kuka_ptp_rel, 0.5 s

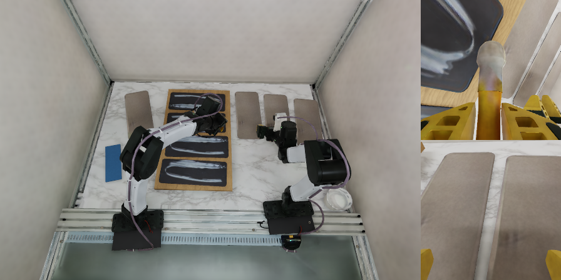R joints 0 89 21 39 -5 2, 375 -301 63, 87 6 -48, 3 -100 -7, 93. L joints -42 114 83 -18 7 -76, 375 -68 106, 40 -53 -75, 37 -65 66, 20. Camera -195 44 979, 49 -5 -87, -8 -100 1

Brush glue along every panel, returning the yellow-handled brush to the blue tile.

L: PTP_REL {A1 -0.18, A2 0.35, A3 -1.09, A4 0.87, A5 -0.48, A6 -0.52}
L: GRIP(0.0)
